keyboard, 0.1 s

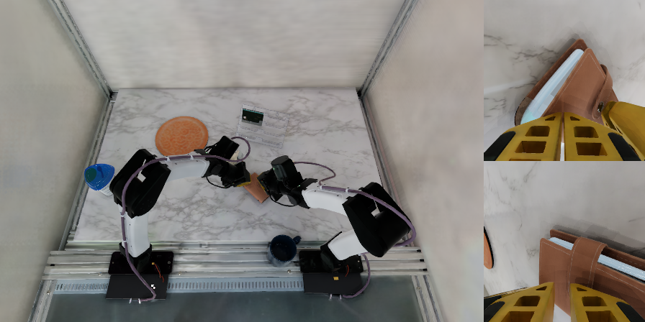R 77 912 449, -48 73 48, 51 68 -53, 10. L 27 923 451, 63 78 3, 77 -63 9, 0. Camera 954, 1 86 51, 100 -1 0

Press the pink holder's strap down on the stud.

R> f1 x1
